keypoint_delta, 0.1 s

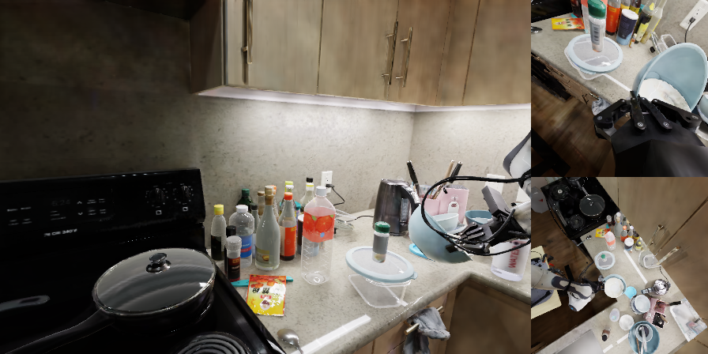R 556 344 701, -57 65 49, 46 -24 86, 4. Camera 490, 0 20 98, 100 -2 0

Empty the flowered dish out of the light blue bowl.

R490500501525522496519523489
